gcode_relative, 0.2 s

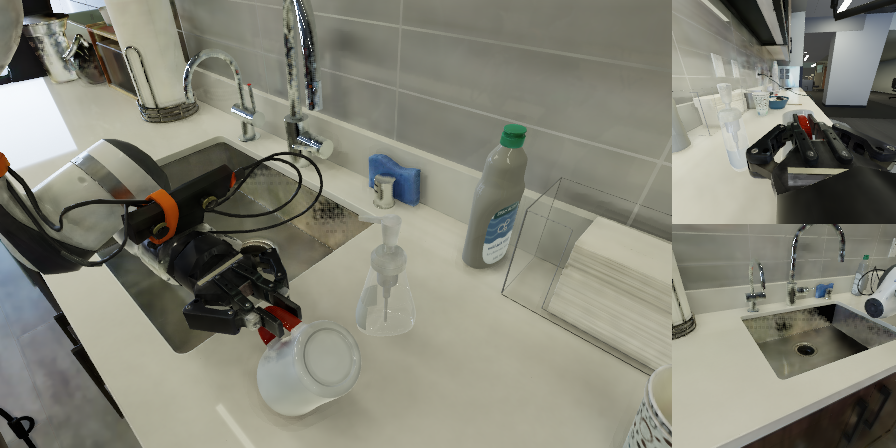R 386 -235 124, 2 -100 2, -100 -2 1, 18. Camera 221 -470 463, 58 53 -61, 65 -76 -4

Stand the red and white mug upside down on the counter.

G91 G1 X0.4 Y6.5 Z-5.5 A1.8 B-0.1 C0.0 S0.4
